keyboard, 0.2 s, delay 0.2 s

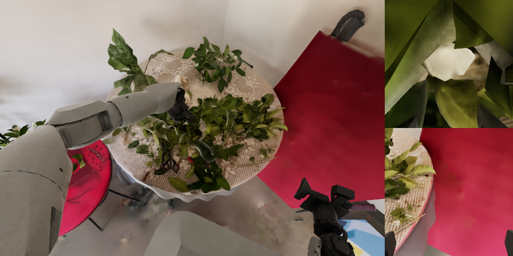R 437 598 157, 39 34 85, 91 -1 -41, 89. L -65 784 571, 1 100 -2, -68 0 -73, 45. Base. Head 24 56. Camera 843, 1 84 55, 100 -1 0

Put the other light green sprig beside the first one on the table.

L> d1 r18 s8 k1 e1 j1 x5
